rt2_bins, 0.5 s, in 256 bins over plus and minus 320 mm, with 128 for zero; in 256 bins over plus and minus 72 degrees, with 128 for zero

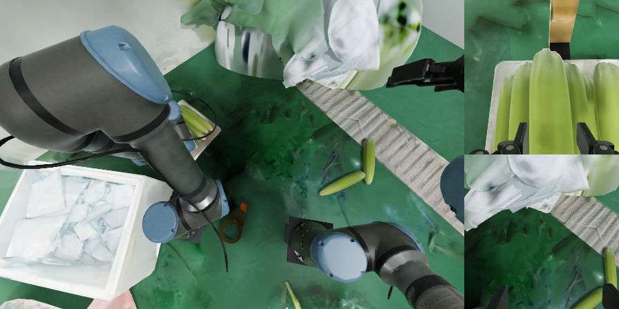R 377 -300 672, 48 2 -88, 1 -100 -2, 87. L 430 442 233, 27 46 -85, 86 -51 -1, 50. Camera 77 4 1003, 28 12 -95, 16 -98 -8

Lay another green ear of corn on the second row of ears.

0 128 128 128 128 128 128 0 128 128 136 128 128 128 46
